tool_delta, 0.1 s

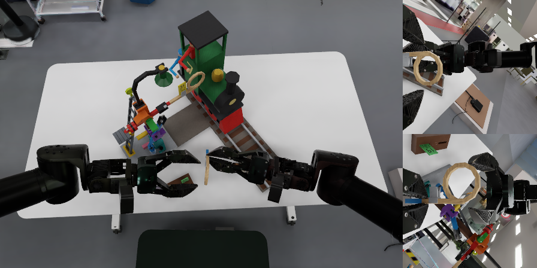R 16 727 235, -96 10 26, 12 -69 72, 7. L -14 692 174, 96 27 8, -13 69 -71, 69. Camera 856, -1 92 39, 100 1 0

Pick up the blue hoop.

R500500500500500500493 L498500465499496496501
